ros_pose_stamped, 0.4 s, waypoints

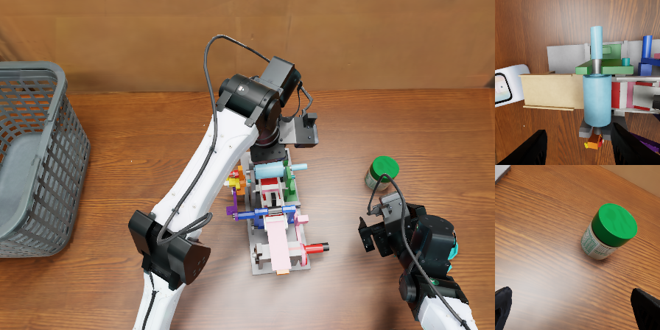R 298 -277 106, 81 3 -58, 25 -92 30, 96. L 406 -14 236, 25 -17 -95, -97 -9 -24, 49. Camera 20 36 866, 48 0 -88, -2 -100 -1
right_pose: {position: {x: 0.2979, y: -0.2770, z: 0.1063}, orientation: {x: 0.870, y: 0.183, z: 0.452, w: 0.077}}
right_gripper: {position: 0.0960}
left_pose: {position: {x: 0.4060, y: -0.0136, z: 0.2364}, orientation: {x: -0.723, y: 0.673, z: -0.153, w: 0.023}}
left_gripper: {position: 0.0485}

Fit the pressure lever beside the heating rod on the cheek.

right_pose: {position: {x: 0.2785, y: -0.3299, z: 0.0994}, orientation: {x: 0.922, y: -0.052, z: 0.376, w: 0.084}}
right_gripper: {position: 0.0972}
left_pose: {position: {x: 0.4060, y: -0.0136, z: 0.2364}, orientation: {x: -0.723, y: 0.673, z: -0.154, w: 0.024}}
left_gripper: {position: 0.0482}
